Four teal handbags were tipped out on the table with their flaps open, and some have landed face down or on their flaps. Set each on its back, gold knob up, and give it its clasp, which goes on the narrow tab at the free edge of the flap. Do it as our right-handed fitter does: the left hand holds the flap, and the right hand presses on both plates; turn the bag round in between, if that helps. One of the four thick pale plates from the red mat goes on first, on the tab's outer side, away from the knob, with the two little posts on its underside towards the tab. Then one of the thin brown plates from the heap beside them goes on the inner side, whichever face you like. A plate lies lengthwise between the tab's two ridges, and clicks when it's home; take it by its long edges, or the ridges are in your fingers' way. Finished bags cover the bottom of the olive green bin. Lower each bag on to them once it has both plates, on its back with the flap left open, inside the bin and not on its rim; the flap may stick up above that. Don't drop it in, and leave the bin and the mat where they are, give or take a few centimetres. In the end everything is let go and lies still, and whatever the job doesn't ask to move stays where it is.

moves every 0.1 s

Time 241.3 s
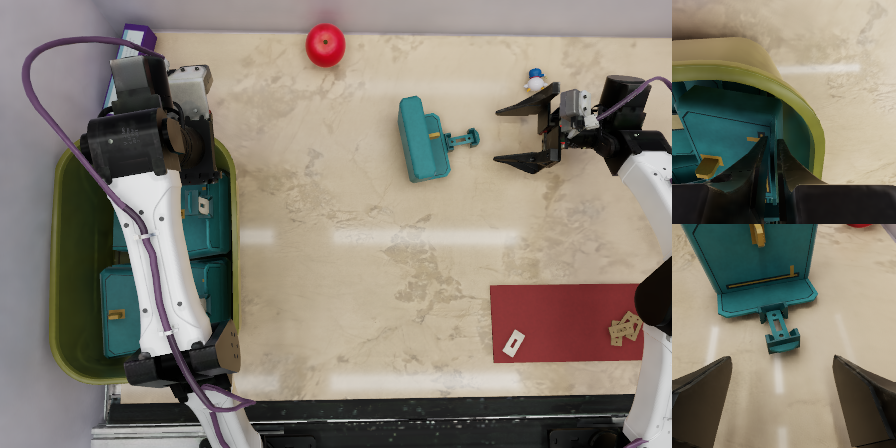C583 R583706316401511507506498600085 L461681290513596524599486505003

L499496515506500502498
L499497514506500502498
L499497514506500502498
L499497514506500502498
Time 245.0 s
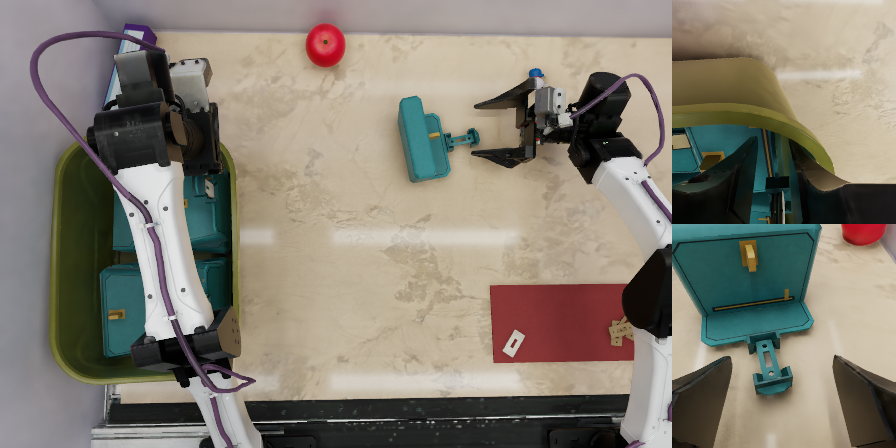C583 R572706319401510506505493600085 L460685295511596527599487505021

R497527496494501499500 L504533499492500498500
R498528495493501499500 L504525498494500498500
R499529494493501499500 L503519496495500498500
R499529494493501499500 L502501497500501499500
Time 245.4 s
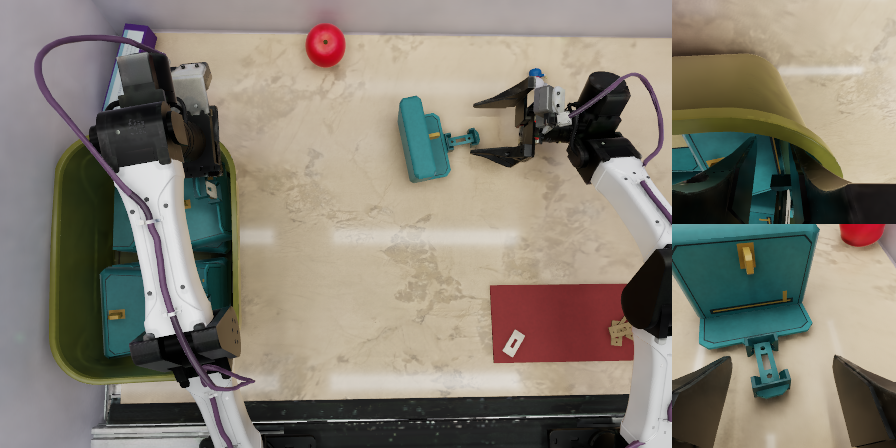C583 R572705319401510507506493600085 L459687294510597524599488506022

R499529494494501499500 L501485500506501499500
R499527494494501499500 L501483500506501499500
R499520495495500499500 L499477502508501499500
R499508498 L498476505509502500500
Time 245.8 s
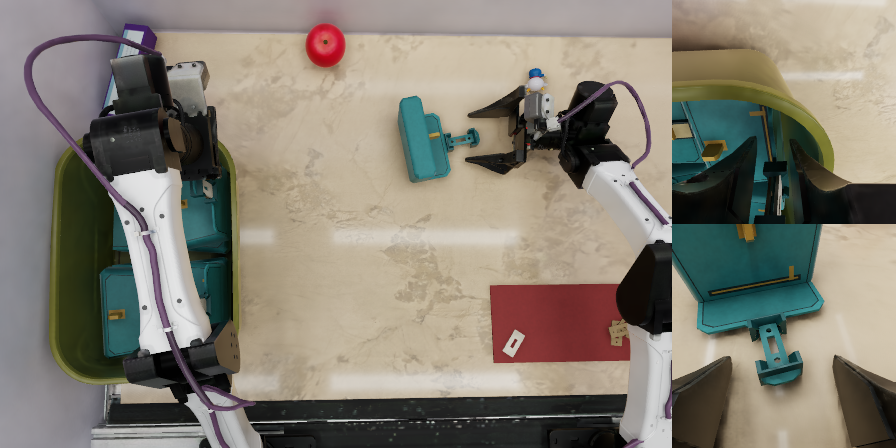C583 R572714317401512507507499600085 L459682293510596528599488506022

R499497500 L499479504508502499500
R499494501 L499481503508502499500
R499494501 L499483503507502499500
R500494501 L498486503506502499500
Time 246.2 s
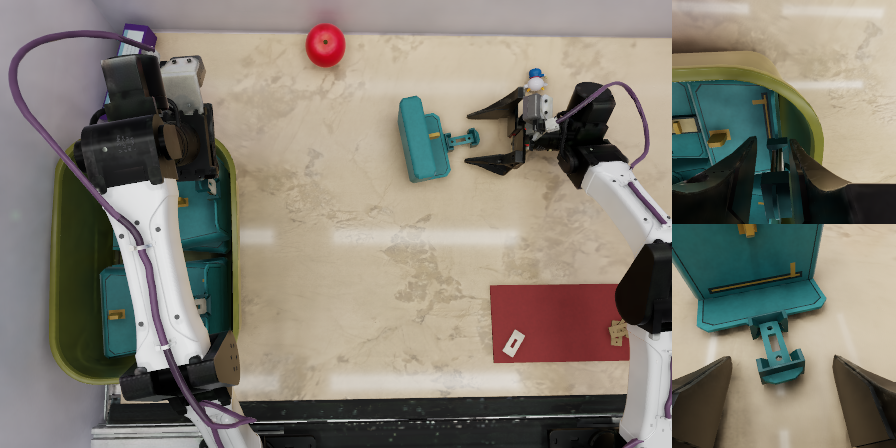C583 R572714317401512507507500600085 L459677293509594533599489505022

R500494501 L497489504506502499500
R500494502 L496490504505502499500
R500495502 L496488504506502499500
R500495502 L496487503506502499500
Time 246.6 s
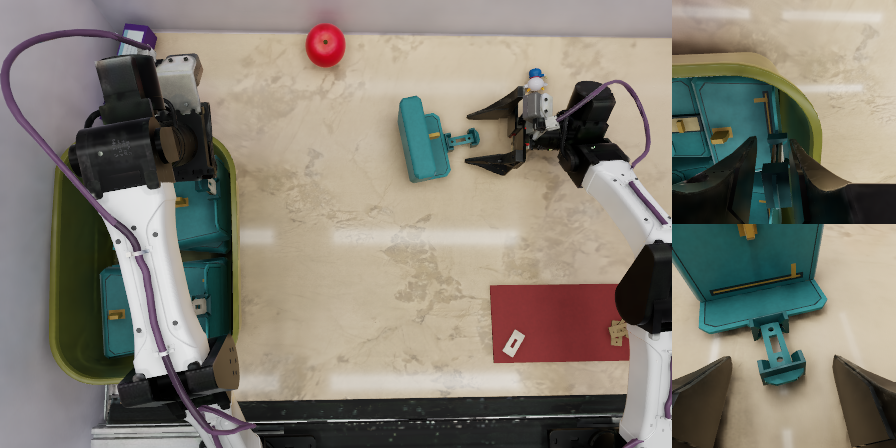C583 R572714317401512506506501600085 L459675293509593535599489505022

R500496502 L497489504505502499500
R500496502 L498492504504502499500
R500496502 L498496504503502499500
R500496502 L498497504503502499500
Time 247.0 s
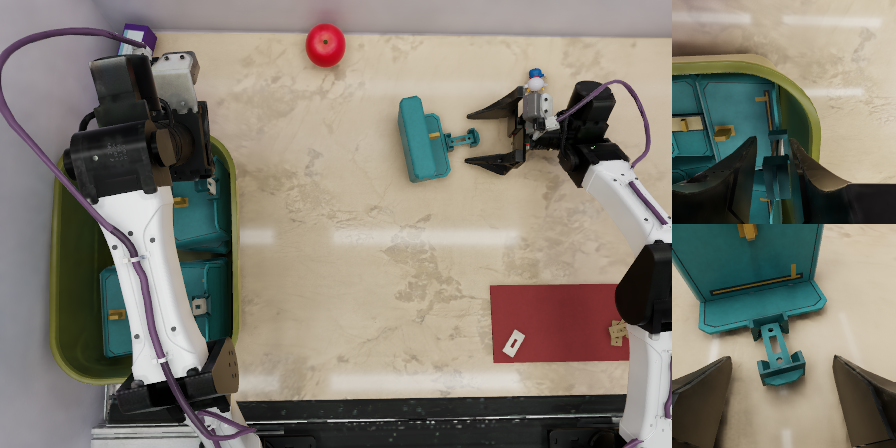C583 R572713317401512506506501600085 L459673293509593537599489505022

R500496502 L499498504503502499500
R500497501 L498498504503502499500
R500497501 L499498503
R500497501 L499498502
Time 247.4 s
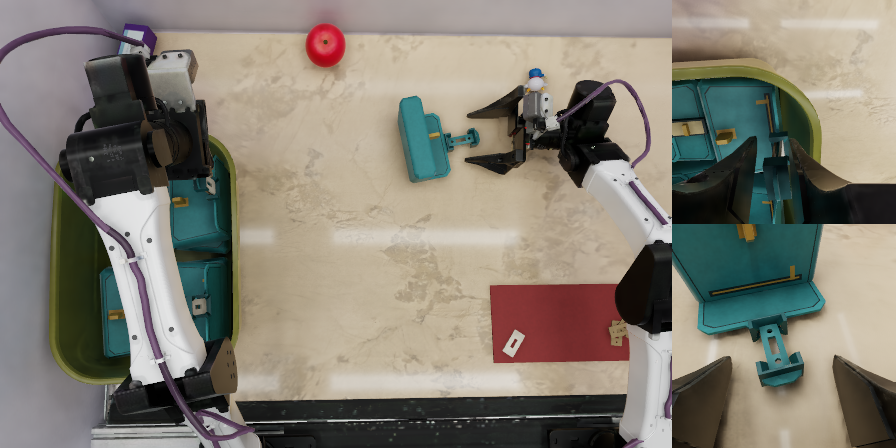C583 R572713317401512506506500600085 L458672293510592538599488503022

R500498500
hold
hold
L500502499
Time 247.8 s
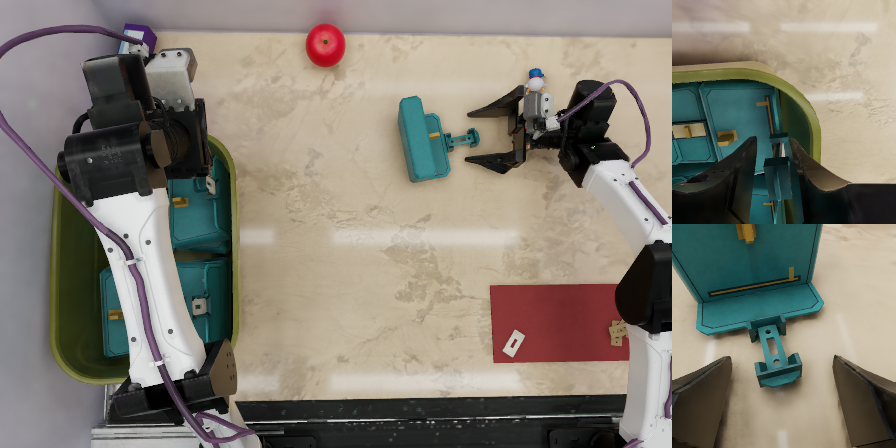C583 R572713318401512506506499600085 L458672294510591540599488502022

L501502499
L500502499
L500501499
hold
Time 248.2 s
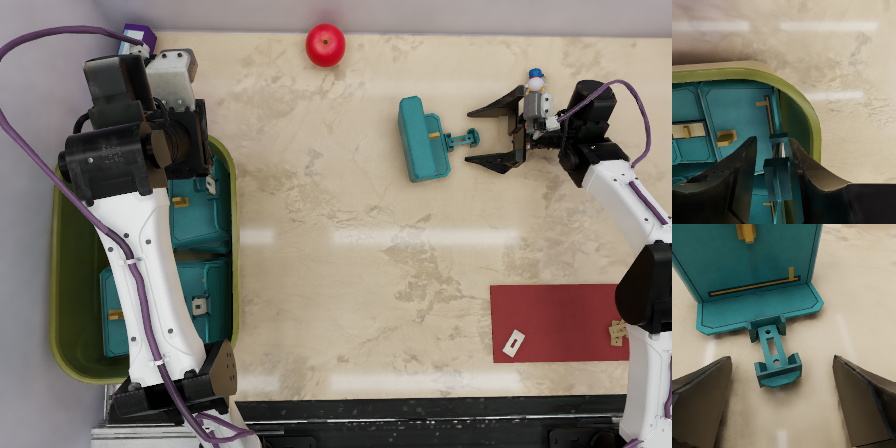C583 R572713318401512506506499600085 L458672294511591539599487502022

hold
R500499499500500500460
R500499499500500500460
R500499500500500500460
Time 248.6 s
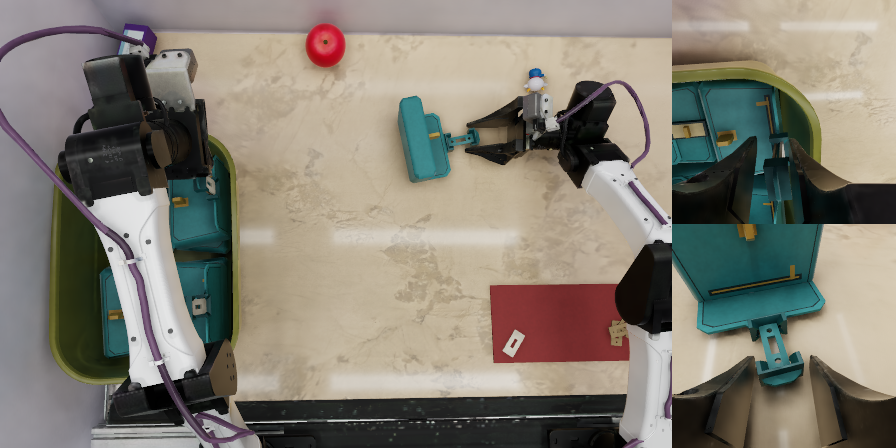C583 R572713317401512506506499600045 L458672294511591539599487502022

R500498500500500500460
R500497501500500500460
R500497501500500500466
R500497501500500500466
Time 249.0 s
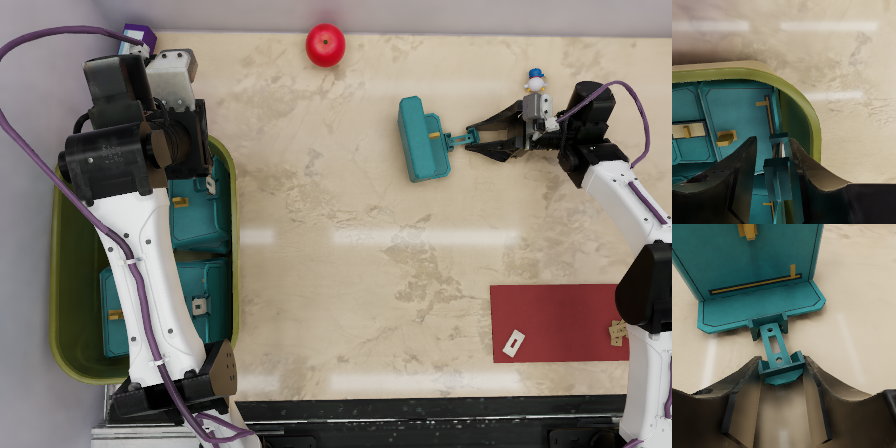C583 R572714317401512506506499600035 L458672294511591539599487502022

R500497501500500500466
R500497501
R500497501
R500497501
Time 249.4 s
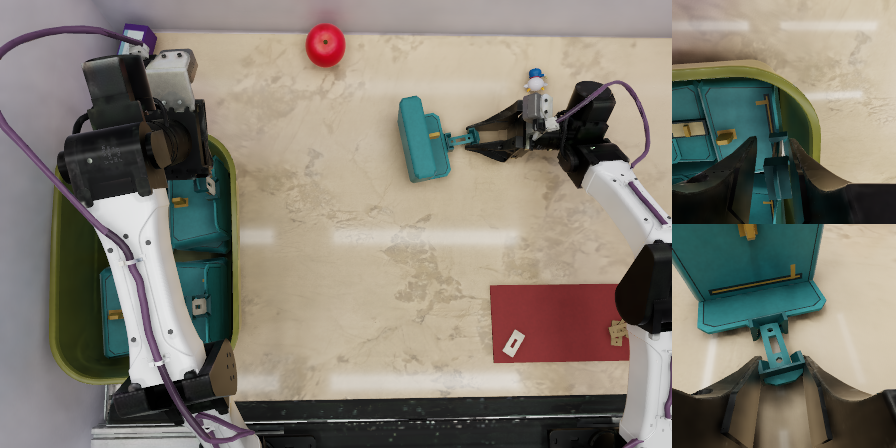C583 R572714317401512506506499600035 L458672293511591539599487502022

R500497501
R500497501
R500497501
R500485498
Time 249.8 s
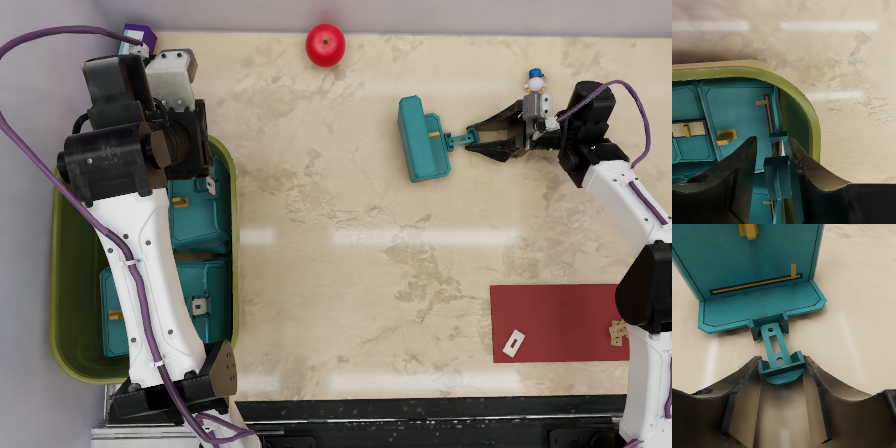C583 R572713317401512506506500600035 L458672293511591539599487502022

R499473495500501499490
R497467482498503497490
R494466469495505494490
R491471460493506493490
